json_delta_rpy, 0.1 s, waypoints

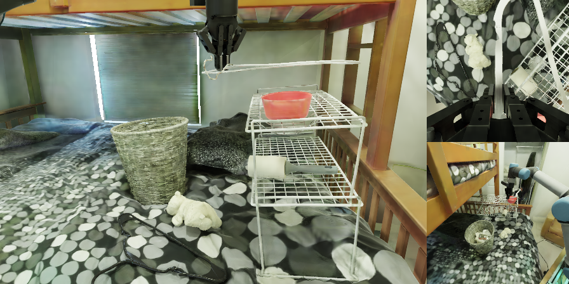R 708 111 481, 8 8 -99, 99 -14 7, 10. Camera 232 -476 511, 58 76 -30, 79 -61 -1

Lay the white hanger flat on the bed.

{"arm": {"position": {"x": -65.5, "y": 35.5, "z": 2.3}, "rotation": {"roll": 0.5, "pitch": -0.5, "yaw": 0.3}, "grip": 0.00}}
